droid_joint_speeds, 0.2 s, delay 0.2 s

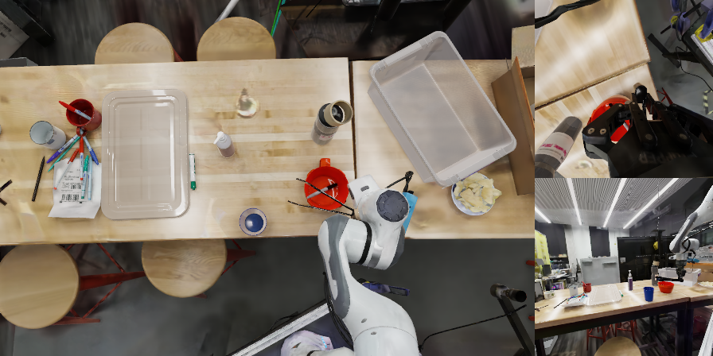R joints -4 -13 -47 -146 -9 137 -81, 286 -338 136, 2 2 -100, -61 79 0, 22. Camera 349 -83 1401, 12 -7 -99, -50 -86 0

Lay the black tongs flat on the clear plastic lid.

[-0.01, -0.01, 0.00, -0.02, 0.01, 0.02, 0.00, 1.00]
